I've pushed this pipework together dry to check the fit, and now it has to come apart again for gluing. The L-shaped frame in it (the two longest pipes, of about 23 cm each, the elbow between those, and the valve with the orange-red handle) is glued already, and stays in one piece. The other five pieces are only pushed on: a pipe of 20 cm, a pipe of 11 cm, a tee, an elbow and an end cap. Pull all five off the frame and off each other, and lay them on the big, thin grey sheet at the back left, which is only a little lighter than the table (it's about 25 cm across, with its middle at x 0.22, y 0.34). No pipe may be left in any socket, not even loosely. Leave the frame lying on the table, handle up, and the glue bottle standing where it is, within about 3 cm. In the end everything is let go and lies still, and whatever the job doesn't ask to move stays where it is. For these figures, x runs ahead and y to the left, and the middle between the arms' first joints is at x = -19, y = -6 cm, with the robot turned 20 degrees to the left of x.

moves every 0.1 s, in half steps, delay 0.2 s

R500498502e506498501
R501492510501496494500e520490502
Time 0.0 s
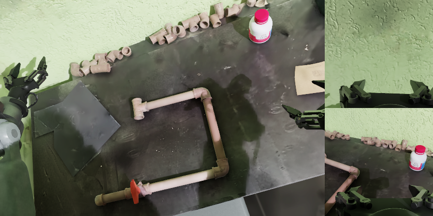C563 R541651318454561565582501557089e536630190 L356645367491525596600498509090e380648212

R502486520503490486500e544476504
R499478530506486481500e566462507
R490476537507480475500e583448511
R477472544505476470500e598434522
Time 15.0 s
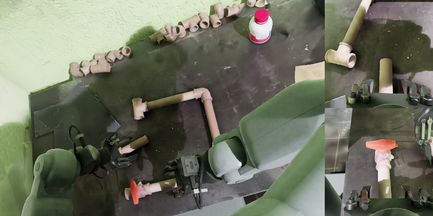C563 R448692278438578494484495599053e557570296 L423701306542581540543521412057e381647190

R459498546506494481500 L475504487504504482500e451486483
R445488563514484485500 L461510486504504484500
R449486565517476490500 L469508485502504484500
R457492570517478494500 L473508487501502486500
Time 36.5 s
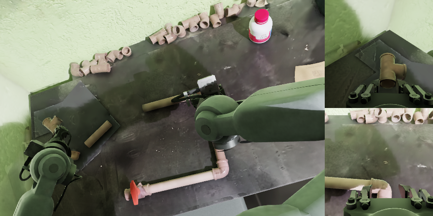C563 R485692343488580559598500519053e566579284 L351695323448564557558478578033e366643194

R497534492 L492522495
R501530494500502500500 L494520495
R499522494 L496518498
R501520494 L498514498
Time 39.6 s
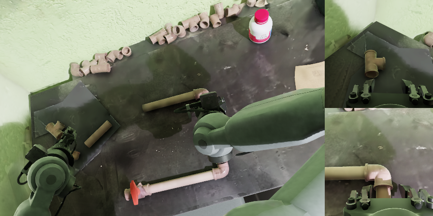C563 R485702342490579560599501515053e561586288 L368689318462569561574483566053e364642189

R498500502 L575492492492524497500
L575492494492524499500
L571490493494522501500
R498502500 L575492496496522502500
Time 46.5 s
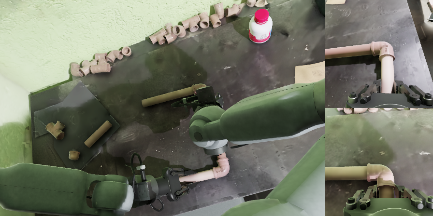C563 R483703348490579560599501515034e559586290 L475703279562574525519517403025e354602270

R495498508500482500490
R496496498500472500490
R496494496500468498490
R496492498500466498490
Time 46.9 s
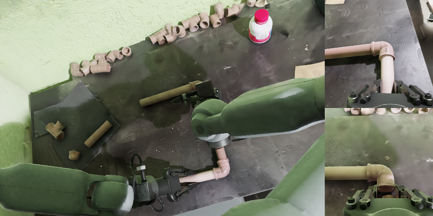C563 R480702349481579558595501530034e560584289 L475703279562574525519516403025e354602270

R494492497500466500490
R498494500500468500490
R502496502502468498490
R502496504502466498490
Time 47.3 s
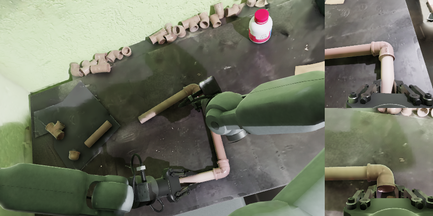C563 R477702348468579551586502551034e563580287 L475703278562574525519516403025e353602270

R502498502500466498490
R501496506502468498490
R499496506502468498490
R498500504502466498490
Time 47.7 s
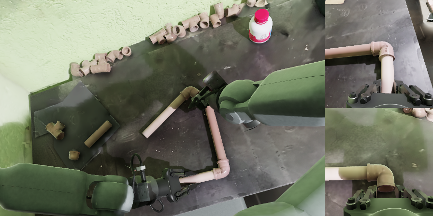C563 R475701347455579542570501572034e565577286 L475703278562574524519516403025e353602270

R497500506502466500490
R493500505500466500490
R491500507502466498490
R489498509502468498490
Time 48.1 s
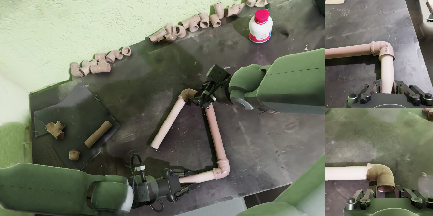C563 R474701346446579528549502587034e564575288 L475703278562574525519516403025e353602270

R489500505502472500490
R493500507502480500490
R496504504500480498490
R492502503500476500490
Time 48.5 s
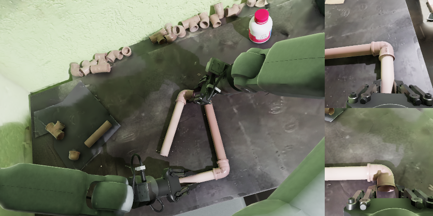C563 R471701347442579518531501595034e560575292 L475703278562574525519516403025e353602270

R489500507502476500490
R495502508502488498490
R498500504
hold
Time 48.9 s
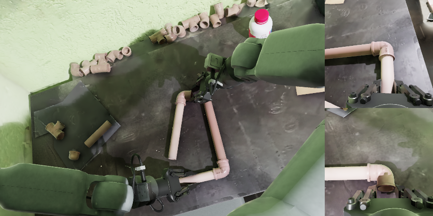C563 R470702347440579510517501599034e557575295 L475703279562574525519516403025e353602270

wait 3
L500500500500500500526
L500500500500500500526
L500500500500500500523
L504496500500500500507
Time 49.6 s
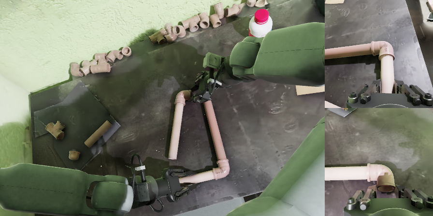C563 R469702347440579510517501599034e557575295 L475703279562575525519516403044e353602270

L502474500500498500500
L500450502
L508432521505486494500
L514430540507474493500
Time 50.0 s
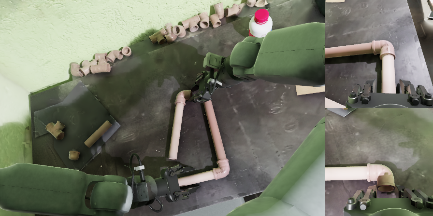C563 R470702347440579510517501599034e557575295 L474699279561575525520516403050e352602270

L522456542507468493500
L525478549509466491500
L519496548507464493500e531546489
L511498551507464493500e535542492
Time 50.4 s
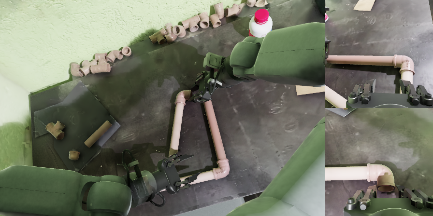C563 R470702347440579510517501599034e557575295 L476690289556570543541521411050e352606267

L503496553509466495500
L493500548509464495500
L487498545509464493500
L480502542507464493500
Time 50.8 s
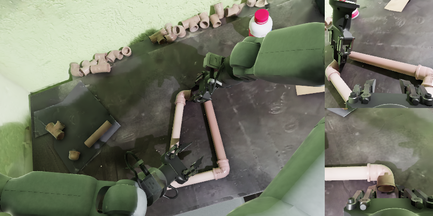C563 R470702347440579510517501599034e557575295 L475690301543564563566525429050e358616263

L474500542505462494500
L472500537503462492500
L471500531499464490500
L467502529497464488500
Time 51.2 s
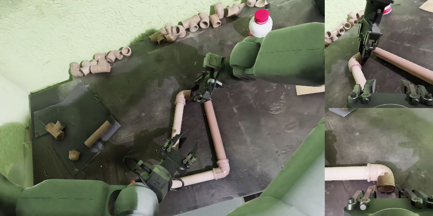C563 R470702347440579510517501599034e557575295 L470690309529560574582525448050e361623257

L467502525497464486500e509540451
L466506519495464485500e510542445
L466524515495468485500
L474534515497476488500
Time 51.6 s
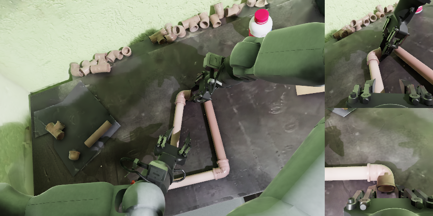C563 R470702347440579510517501599034e557575295 L463691314515560578594516470050e363629250

L479534510497482494500
L489528507498490496500e509522467
L500522504e509522469
L498524498
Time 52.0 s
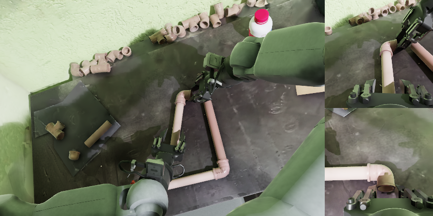C563 R470702347440579510517501599034e557575295 L459697317509560579598509482050e364634244

L494518501500496500500
L496516502
L502514500
L504512500
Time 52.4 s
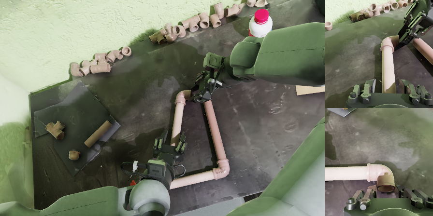C563 R470702347440579510517501599034e557575295 L458701317507561579598510484050e366636241

L504512500500498498500e506512481
L504508500e506510481
L504502498
L504496502
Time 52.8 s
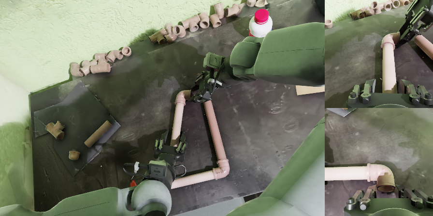C563 R470702347440579510517501599034e557575295 L458703317507561579598509485050e366637239

L504496500
L504496500
L504496500
L504498500
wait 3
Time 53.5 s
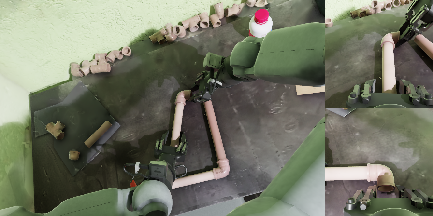C563 R470702347440579510517501599034e557575295 L458703317507561579598509485050e367637239

hold
L502498500500500500460
L502496500500500500460
L500498500500500500461
L500498500500500500476
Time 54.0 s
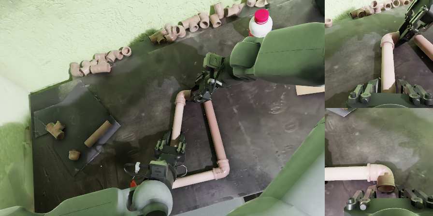C563 R470702347440579510517501599034e557575295 L458703317507561579598509485025e367637239

L500498500500500500476
L500498500500500500476
R501500508 Le499506486
R503500514 L500498498e500506484
R503500526 L498500496
